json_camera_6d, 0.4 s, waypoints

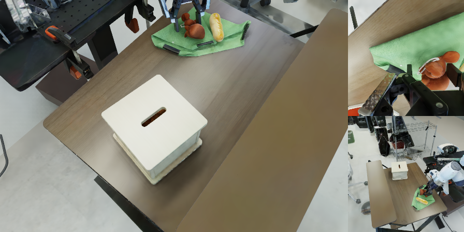R 38 -250 685, 12 77 63, 95 -27 15, 61. Camera 535, 1 -45 -89
{"arm": {"position": [0.038, -0.250, 0.685], "rotation": [-0.286, -0.581, 0.762, 0.950, -0.274, 0.148], "gripper": 0.061}}

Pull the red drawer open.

{"arm": {"position": [0.039, -0.250, 0.685], "rotation": [-0.286, -0.579, 0.763, 0.950, -0.276, 0.146], "gripper": 0.088}}
